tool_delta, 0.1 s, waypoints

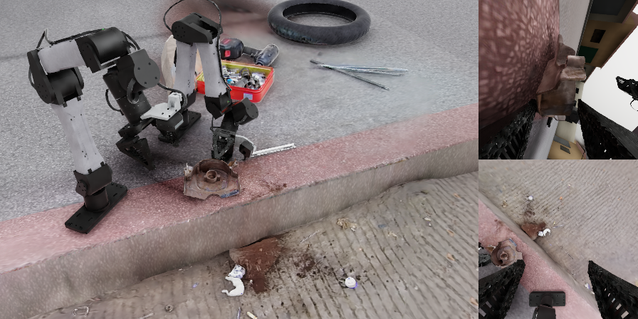R -164 569 795, 43 88 -21, -43 -1 -90, 94. L -68 833 1119, -24 28 -93, 10 -95 -30, 62. Camera 881, 0 59 80, 100 0 0

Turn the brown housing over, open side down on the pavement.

R500500500 L511501508499509501501
